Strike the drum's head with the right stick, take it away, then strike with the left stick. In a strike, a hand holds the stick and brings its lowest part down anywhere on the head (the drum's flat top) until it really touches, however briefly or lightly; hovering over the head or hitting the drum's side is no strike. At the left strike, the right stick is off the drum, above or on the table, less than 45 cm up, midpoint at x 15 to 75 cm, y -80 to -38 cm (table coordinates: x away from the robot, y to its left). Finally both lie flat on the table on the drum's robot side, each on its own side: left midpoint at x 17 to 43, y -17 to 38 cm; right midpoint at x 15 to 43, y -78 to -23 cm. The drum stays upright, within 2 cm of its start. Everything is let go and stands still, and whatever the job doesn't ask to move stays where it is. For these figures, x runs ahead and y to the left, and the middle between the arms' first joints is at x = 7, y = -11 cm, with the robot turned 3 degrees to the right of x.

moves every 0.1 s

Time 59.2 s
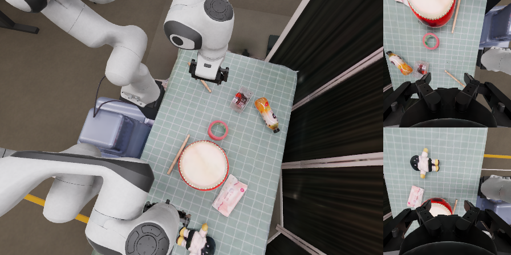C575 R481669223499600500404499528085e368583255 L516667344500600501404500527085e402583376

R498506504500501500460 L499505506500497500460
R497512509500502500460 L498510511500494500460
R493526519501503499460 L497520523500489500462
R491535525501505499463 L496527531500485499473
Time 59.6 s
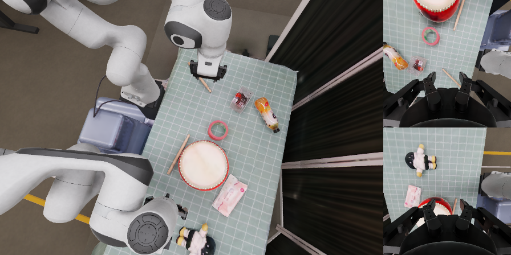C575 R479676228499600501405498532060e367584256 L515672351499600501401499514056e400583375

R488545529501506499472 L495534539500482499483
R488547531501506499481 L494536541500481499493
R488548533501506498490 L494537541500481499500
R488548532501506498500 L496537540500481499500
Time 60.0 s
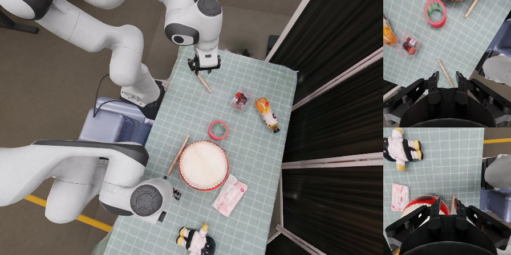C575 R474696241500600502408499540036e366584256 L512687368500600501401500485044e400583370

R489549531501506498500 L496540540500481500500
R495530523502504500500 L496541540500481500500
R496529517501504499500 L498523523500489499500
R494530515501504498500e508546626 L499524521501490499500
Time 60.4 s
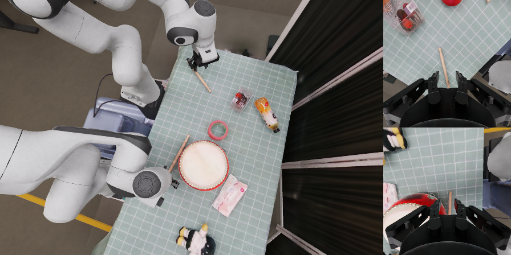C575 R472707250501600505411499545036e371584265 L511701382500600500407500462044e410579367

R488548519500505499500e513553627 L498532527501485500500
R489551518500504499500e521541595 L495548533500486500500
R492548514500503499500e525527565 L497546525500489499500
R494536507e520519542 L501529510500495499500
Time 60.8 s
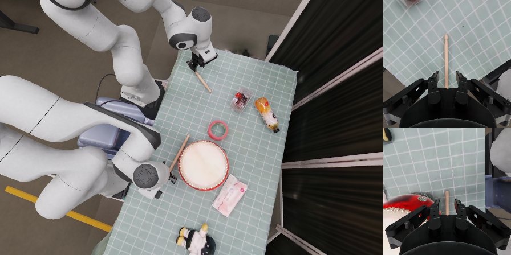C575 R469718255502600504413500549036e374593289 L509718393500600500416501446044e426576369

R497518502e511511522 L502520504
R501502501 L502509501
R502498502 L501503500
hold
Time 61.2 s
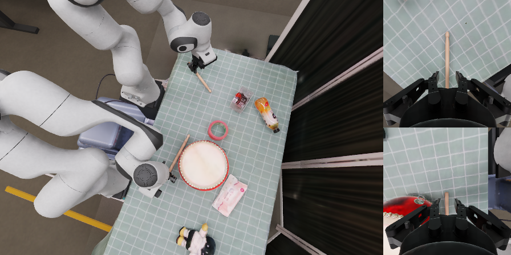C575 R469721255503600504413500549036e377595294 L509722393501600500416501446044e435575371

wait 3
R500507502 L500510500
R500513502502500500500 L499520501
R501525502503501498500 L500534501
R502531501504501497500 L500538501
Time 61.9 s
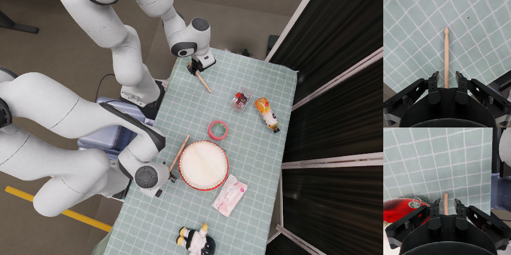C575 R468728256503600507413500549036e387590291 L508731394500600500416500446044e445576373

R502530502503500498500 L502528500
R503523501502500498500 L502517501
R502515500e531498497 L502505500
R499511501501500499500e517503504 L500502500
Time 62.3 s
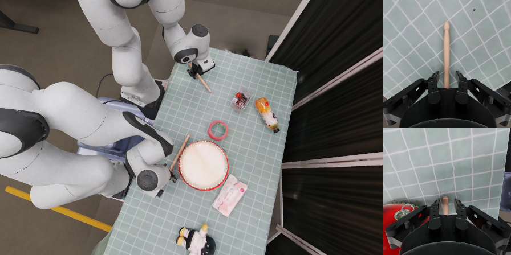C575 R469737256505599510413500549036e407584284 L508737394500600500416500446044e457578373

R500505501500500499464 L501501500501500500460
R501502500500500499464 L501501500501499500460
R500500499500500500467 L500501500500499500460
R500500500500500500476 L500501500500500500470
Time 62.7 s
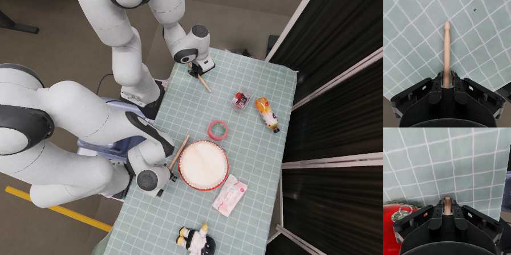C575 R469738256506599511413500549015e408585285 L509737394500600500416501445018e457578373

R500500499500500500485 L501501500500500500480
R500500499500500500486 L500501500500500500485
R500500499500500500486 L500501500500500500485
R500500500500500500486 L500501500500500500485
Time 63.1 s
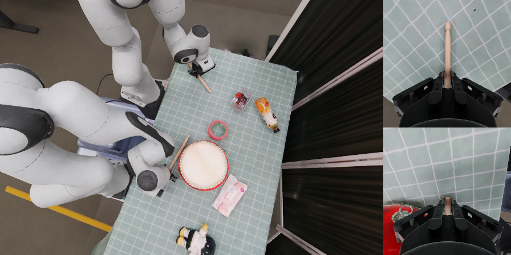C575 R469738256506599511413500549014e408585285 L509737394501600500416501445015e457578373

hold
R500494499499497500490 L500491499
R500487498498495501490 L500482498
R499473496497494502490 L500465482500503500490
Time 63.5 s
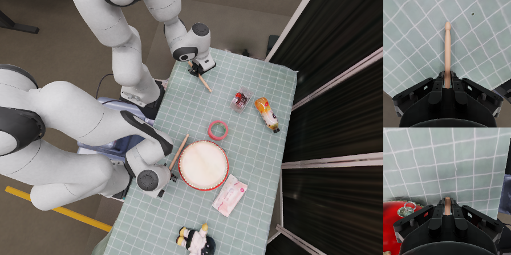C575 R469734255505599509411500545014e401586286 L509732392501600501416501446015e449577373

R498463493497493502490 L499457467500506500490
R499448486497494501490 L499458450500508501490
R499441480498495502490 L499464443500509501490
R501436470499500501490 L501470439500509501490
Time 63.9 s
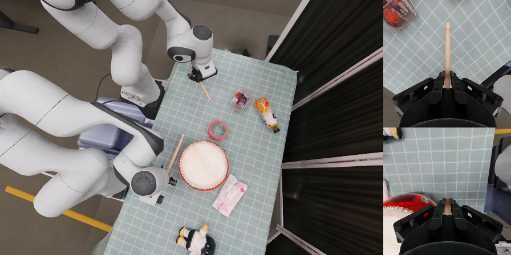C575 R470712249503600505407501538014e375600298 L510716372500600501409501458015e424576370

R502439468501504501490 L501471439499509500490
R501451458503510500490 L500472439499509500490
R502457451504515499490 L500472439500510500490
R499473446504517499490 L500474438500510501490
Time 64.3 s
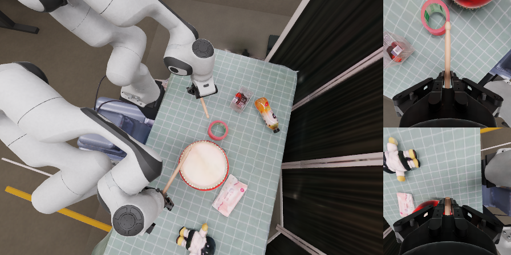C575 R470692230506600508416501554014e379603304 L510705345501600501404501473015e414578371

R497486449503518500490 L502475438499509501490
R498498463502513500490 L502476438499510501490
R499500476501508500490e519486490 L501477438500510501490
R500501492500504500490 L501479442500509501490
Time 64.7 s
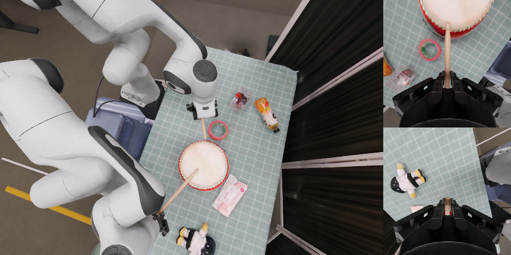C575 R469690216508599509426500568014e392597302 L510695319501600500401501488015e418577371

R500501498 L502480446500508501490
L501486463500506501490
L500490475500504500490
L500496492
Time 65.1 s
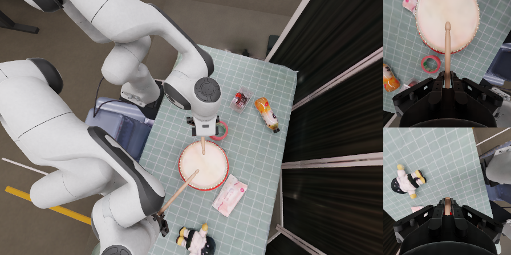C575 R469690216508599509427500568014e391597301 L511690304501600500400501496015e424576367

L499498499
hold
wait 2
R501502501498500502490
R502505502495500504490
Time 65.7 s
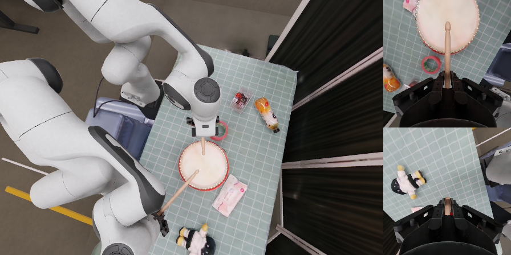C575 R469691216506600507427500568014e391597302 L511690304501600500400501496015e424576367

R505509505491500508490
R506511506489500510490
R505509505491500509490
R504506503494500506490
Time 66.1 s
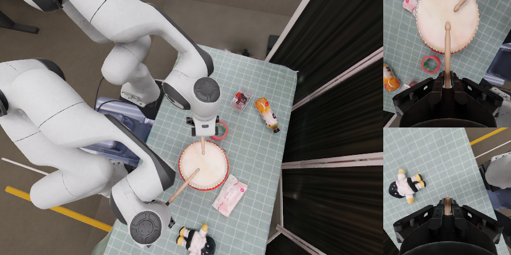C575 R471695218494600494426500568014e392600304 L511690304501600500400501496015e423576368

R501502499497500502490
hold
hold
hold
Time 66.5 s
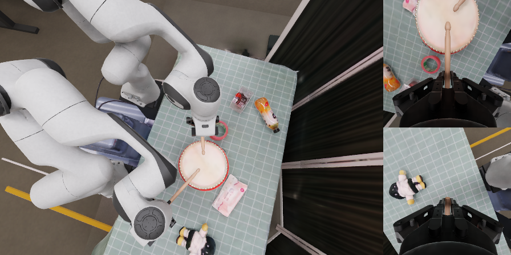C575 R471695218493599492427501568014e393600305 L511690304501600500400501496015e423576368

hold
R499492498
R498484496
R490480480503500498490
R483483465506500496490
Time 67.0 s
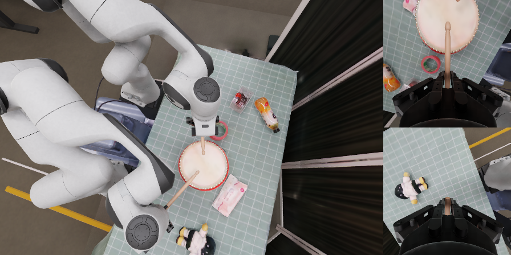C575 R469689213496600494427501568014e394600304 L511690304501600500400501496015e423576368

R475503451507500495490
R476520451507500495490
R481540460505500496490
R486548468504499497490
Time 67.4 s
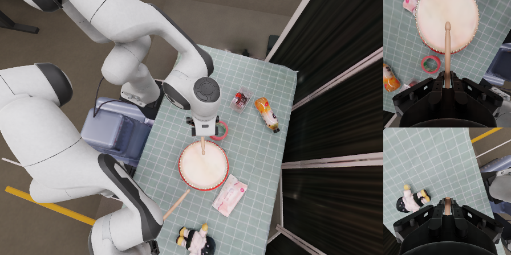C575 R459699195502600503427500568014e406588288 L511690304501600500400501496015e423576368

R493556479503499498490
R495559485502500498490
R498559490
R499558493
